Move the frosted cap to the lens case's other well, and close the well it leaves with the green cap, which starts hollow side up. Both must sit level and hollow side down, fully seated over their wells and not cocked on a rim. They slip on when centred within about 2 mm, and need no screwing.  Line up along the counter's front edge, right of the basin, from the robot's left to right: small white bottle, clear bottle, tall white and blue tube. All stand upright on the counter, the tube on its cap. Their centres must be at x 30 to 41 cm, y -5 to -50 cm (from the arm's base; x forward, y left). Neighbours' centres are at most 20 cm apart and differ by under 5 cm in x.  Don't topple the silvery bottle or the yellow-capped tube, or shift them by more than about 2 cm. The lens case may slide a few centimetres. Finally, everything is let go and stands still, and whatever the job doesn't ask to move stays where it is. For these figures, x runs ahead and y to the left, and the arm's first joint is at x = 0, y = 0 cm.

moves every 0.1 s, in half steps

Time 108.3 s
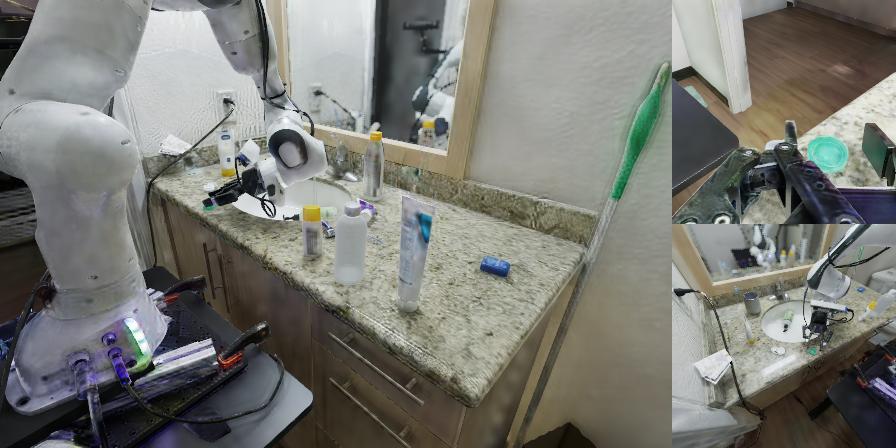C526 R412593474406535494495501600051e440473415

R494526500502500494500
R498520501502500494500
R498518501502500492500
R499516504502502492500
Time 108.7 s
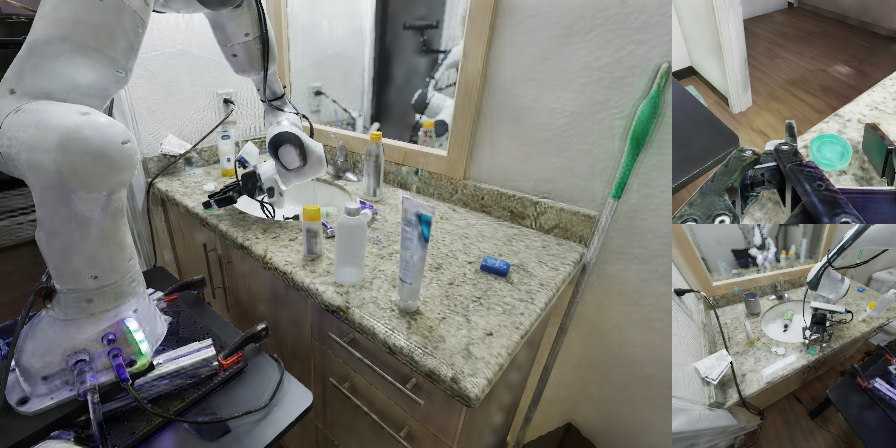C526 R411594474406535494494501600051e441473416

R499516504502502494500
R498514501502500494500
R498514501502500494500
R498514499
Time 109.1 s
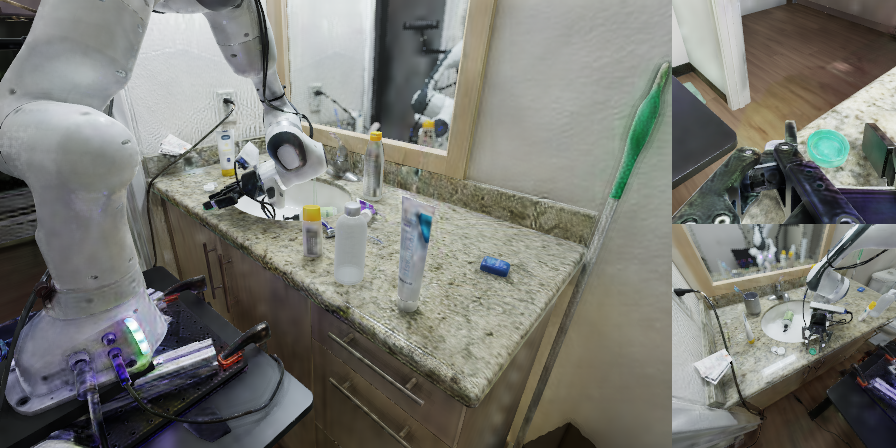C526 R412595474407536495495500600051e440473416

R496510499
R497506497
R499502496
hold
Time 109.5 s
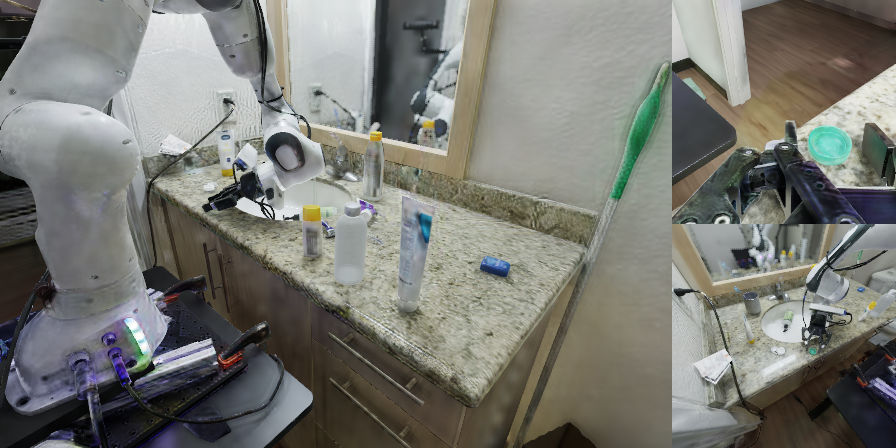C526 R411596474407537495494500600051e440473416

hold
hold
R502496501
R502496501
R502496501
R502496499
R502496499
R502496499
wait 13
R500498500498500499460
